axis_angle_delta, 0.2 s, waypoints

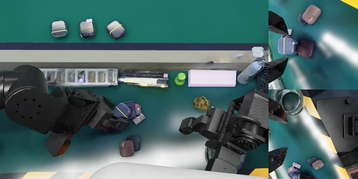R 293 -65 119, -7 19 -98, 10 98 19, 60. L 304 153 31, 30 -32 -90, 44 88 -17, 56. Camera 141 47 864, 28 10 -95, 34 -94 0

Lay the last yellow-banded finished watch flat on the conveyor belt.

right position: 0.0 0.0 0.0; rotation: 0.72 -0.66 0.19 0.1; gripper: 6.0
left position: 0.2 -0.2 -0.9; rotation: 0.09 0.88 0.46 0.2; gripper: 5.7
